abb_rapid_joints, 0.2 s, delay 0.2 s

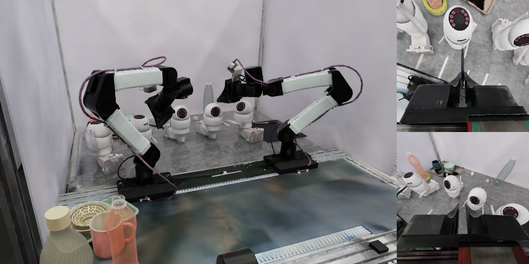R joints 58 46 32 3 28 5, 224 -85 245, 86 49 -16, 50 -87 1, 16. L joints -66 54 53 -82 -47 -91, 147 216 183, 70 21 -68, 41 -90 14, 7. Camera -951 423 584, 88 -30 -37, -32 -95 0
T_ROB_R: MoveAbsJ [58.3,46.0,32.0,3.5,27.8,4.7], vmax, fine, tool0;
T_ROB_R: g_MoveTo 16.2;
T_ROB_L: MoveAbsJ [-66.5,54.5,53.3,-81.5,-46.7,-91.1], vmax, fine, tool0;
T_ROB_L: g_MoveTo 6.7;

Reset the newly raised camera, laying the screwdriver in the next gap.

T_ROB_R: g_MoveTo 15.8;
T_ROB_L: MoveAbsJ [-66.5,54.6,53.3,-81.5,-46.7,-91.1], vmax, fine, tool0;
T_ROB_L: g_MoveTo 0.0;
